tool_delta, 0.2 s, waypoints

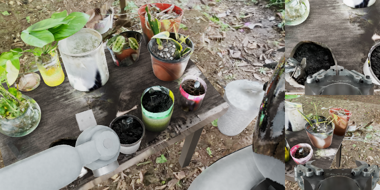R 436 607 614, -57 61 55, 70 1 72, 101. L -174 765 353, -26 88 39, 90 7 44, 4. Camera 863, 0 80 60, 100 0 0

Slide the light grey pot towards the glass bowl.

L506494500500500500496
